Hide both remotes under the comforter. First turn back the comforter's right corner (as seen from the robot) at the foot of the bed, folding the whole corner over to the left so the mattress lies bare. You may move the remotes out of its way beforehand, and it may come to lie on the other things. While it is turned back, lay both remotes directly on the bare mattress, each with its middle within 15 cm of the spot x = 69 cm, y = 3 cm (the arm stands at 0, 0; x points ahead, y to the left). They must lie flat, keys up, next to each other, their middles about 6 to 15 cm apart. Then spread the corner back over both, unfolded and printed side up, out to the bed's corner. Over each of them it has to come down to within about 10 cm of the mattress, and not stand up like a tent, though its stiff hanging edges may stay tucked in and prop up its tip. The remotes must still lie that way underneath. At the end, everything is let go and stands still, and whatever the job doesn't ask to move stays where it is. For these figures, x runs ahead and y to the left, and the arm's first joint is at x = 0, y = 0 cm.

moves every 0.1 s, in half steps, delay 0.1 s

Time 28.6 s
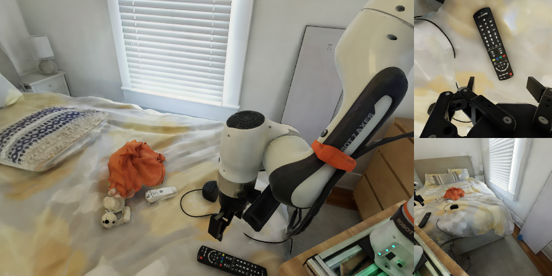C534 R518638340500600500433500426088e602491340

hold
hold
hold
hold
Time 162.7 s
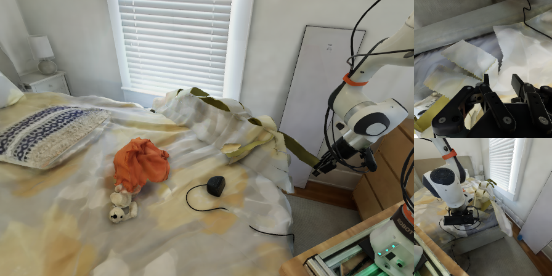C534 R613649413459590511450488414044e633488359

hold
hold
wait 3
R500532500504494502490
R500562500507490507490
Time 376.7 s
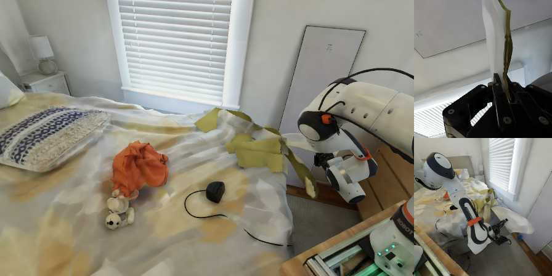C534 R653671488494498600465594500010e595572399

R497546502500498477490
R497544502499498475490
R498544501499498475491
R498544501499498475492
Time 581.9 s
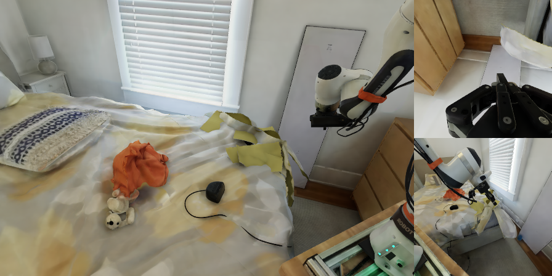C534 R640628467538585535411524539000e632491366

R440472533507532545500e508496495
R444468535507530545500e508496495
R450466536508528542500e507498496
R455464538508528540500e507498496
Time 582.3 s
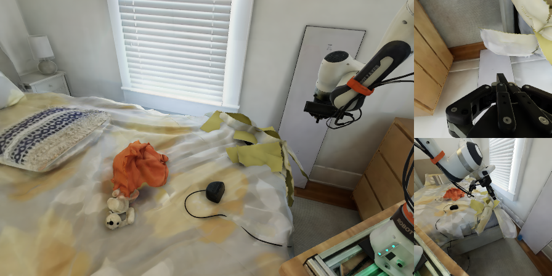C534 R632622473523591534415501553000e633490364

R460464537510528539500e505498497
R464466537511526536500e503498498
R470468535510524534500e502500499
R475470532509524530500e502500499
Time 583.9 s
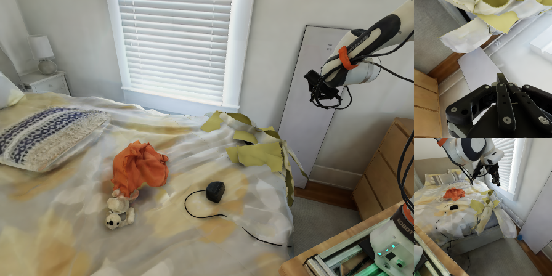C534 R626603488498588547440462570000e636488361

R486516497498504504500
R488516496
R492514498
R497510499
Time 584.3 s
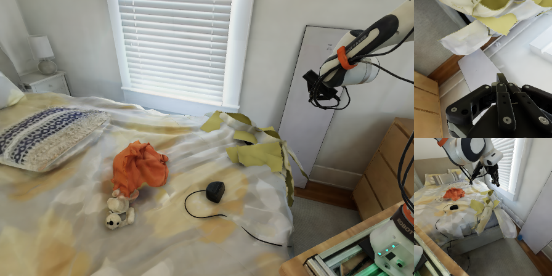C534 R624604487497589546441461571000e636488361

R501504502
hold
R504498502
R503498501
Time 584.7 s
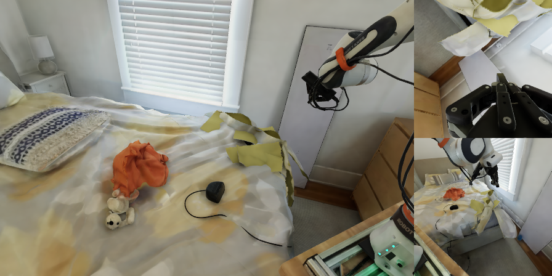C534 R624605487497589546442461572000e636488362

hold
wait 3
R503502498498500501500e500500500
R510506496496506505500e501500502
R521516492494516509500e503502505
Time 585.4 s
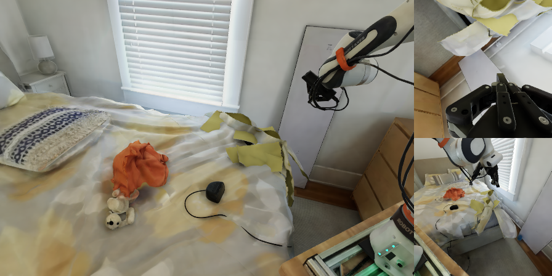C534 R624605487497589546443461572000e636488362

R531528485490526514500e505504508
R543542478484536520500e507506512
R552552470478546525500e510506515
R555560463474556530500e512508519
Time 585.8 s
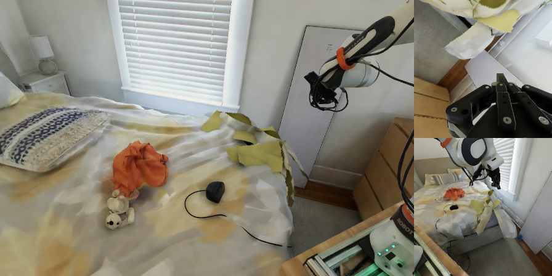C534 R629609486497590543457460581000e636489363

R552564458471564537500e514510522
R547568451470572542500e517510523
R541570448469578548500e519512526
R534572446466582552500e522514528
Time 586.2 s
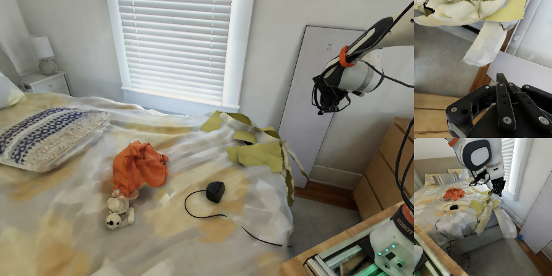C534 R638619479493594533494467594000e638490366

R525570446465586557500e525516529
R513566449464590560500e528516530
R503558456465594564500e531518530
R492550468466596566500e535520530
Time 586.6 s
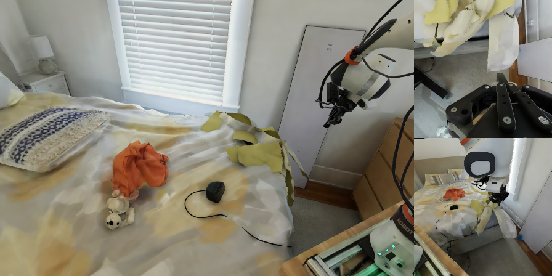C534 R644630470479595523544488589000e641492370

R485542479468596570500e538520531
R480532494470596573500e542522530
R478522507473596574500e544522529
R479512520476594574500e545522526
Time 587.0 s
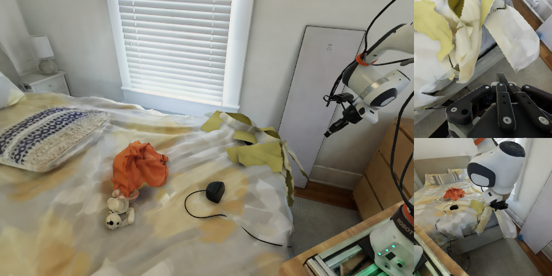C534 R643638464460588524581522555000e645494373

R481502533478592575500e546522525
R488492545481590575500e547522522
R496484554486586575500e548522520
R506478562490580570500e548522517
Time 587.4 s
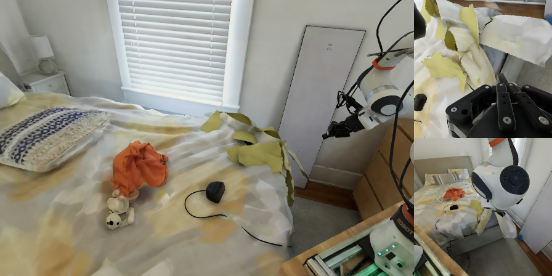C534 R642640466445574538582556509000e651497376

R515474566493576568500e546522514
R524472568495570564500e545520512
R530470566498564558500e541520510
R534470561500556552500e539518506
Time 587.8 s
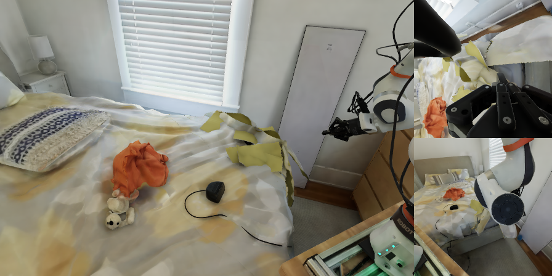C534 R645638472443559558558578477000e657500378

R533470557503548546500e535516504
R531472549503540538500e531514504
R527476542505530530500e525512503
R517478534505520523500e520508502
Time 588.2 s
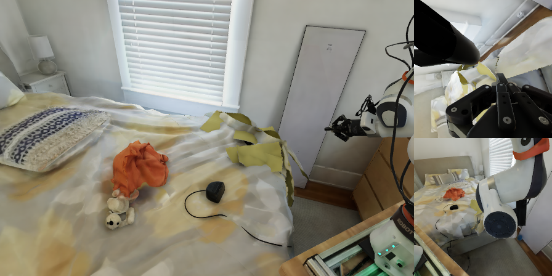C534 R650636478448548571533587464000e660501379

R508482528505512516500e514506500
R502484522505506511500
R500484519504504507500
R500484519504504507500
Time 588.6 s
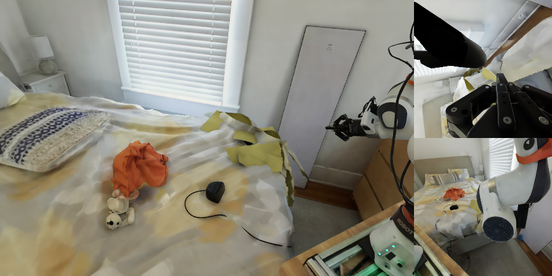C534 R652635480450546574526589463000e662502379

R502484518506502506500
R502488515505502504500
R504494510
R500498504
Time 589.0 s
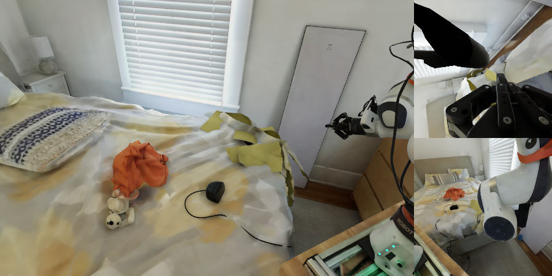C534 R652633482450543575524590464000e662502379

hold
hold
hold
hold
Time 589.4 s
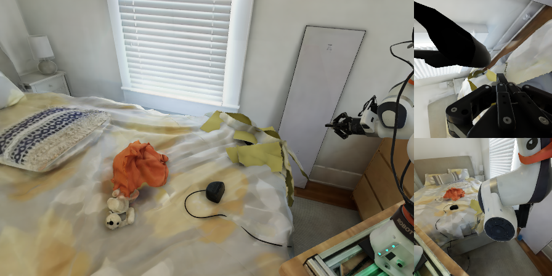C534 R652633482450543575523590464000e663503379

hold
hold
R490528499503502501534
R478556499507506503534
R471578499509508504530
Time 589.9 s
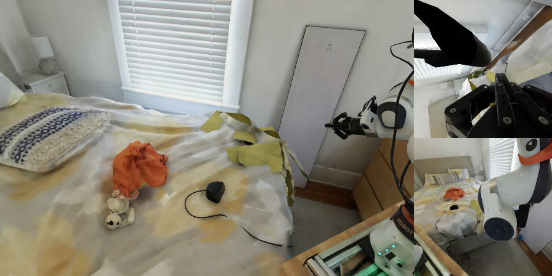C534 R651634482450542576522591464009e663504380

R465596496510508505540
R464602499512508504540
R467598504511508503535
R469598507510508501540
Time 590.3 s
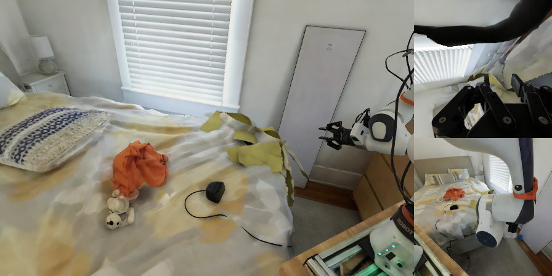C534 R646646481453536581517593468048e667512387

R469596507510506501535
R472584508508506502525
R472588508507504500515
R470592509506504499505
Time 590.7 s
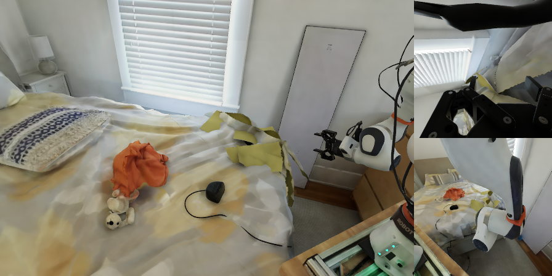C534 R642659482456531584513595472085e670523394

R476570508
R472576508503502498500
R472582508
R476566508
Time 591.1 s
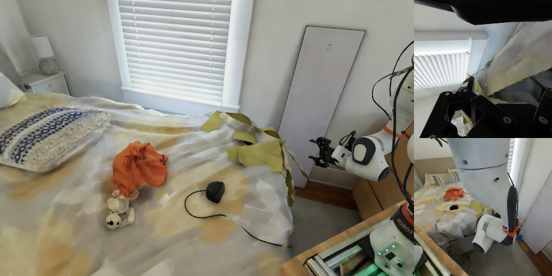C534 R639669482458529586511596473088e672534399

R475570506503500498500
R475568506503502498500
R477566505
R480552503
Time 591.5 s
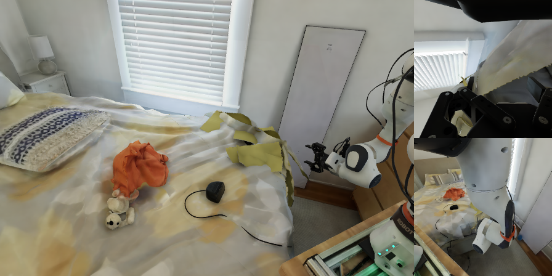C534 R636678483460528587510596474088e672543403

R480546503503500498500
R483540503
R485536502
R484534501
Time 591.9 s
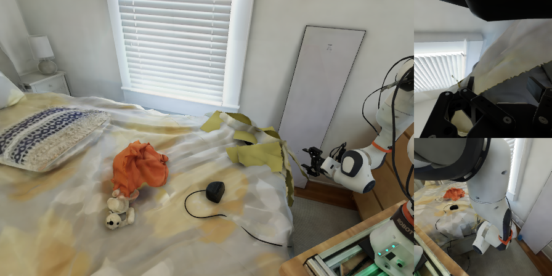C534 R635684483461527588509596475088e672550404

R484530501
R484528501
R485526498501500497500
R485526498
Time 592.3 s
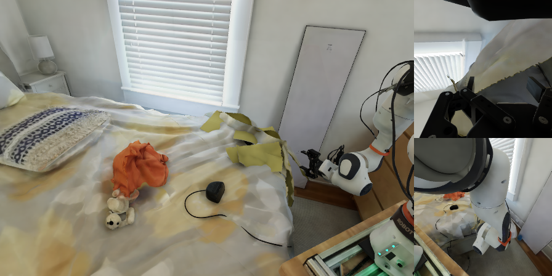C534 R634688484461526588509596475088e672554405

R486522497
R486518497
R489512497
R489508497
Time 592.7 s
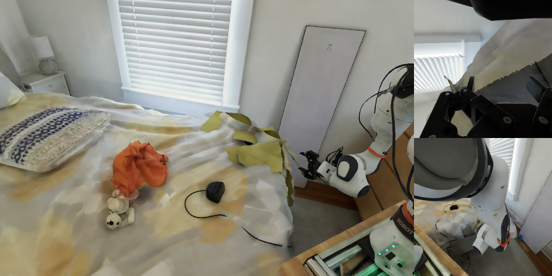C534 R633690484462526589509597475088e671556405

R491506496
R491506496
R491506496
R495506496
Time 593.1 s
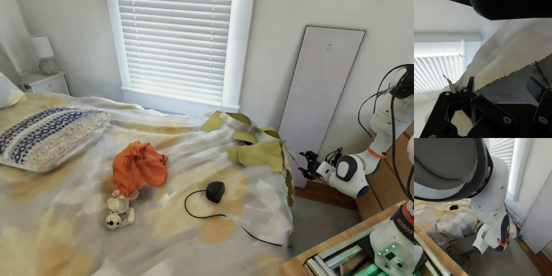C534 R632691484462526589509597476088e671556406

R498504497
R503502498
R504500500
hold
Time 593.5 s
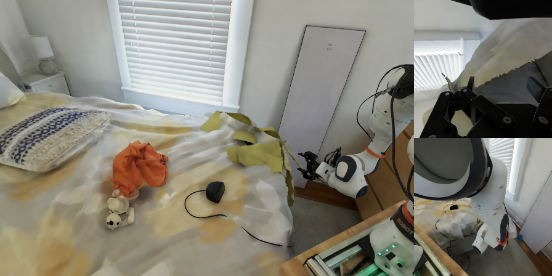C534 R632691484461527588510596476088e670556406

hold
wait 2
R489502516
R478504533
R469508548
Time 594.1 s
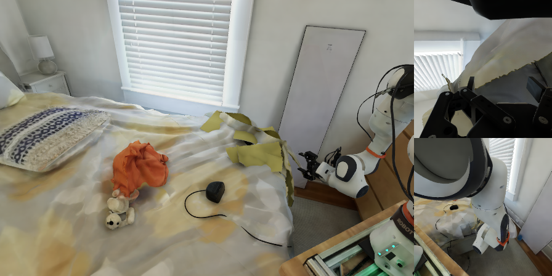C534 R632691485461526588511596476088e669557406

R462512557
R467512561
R477512561
R491502557
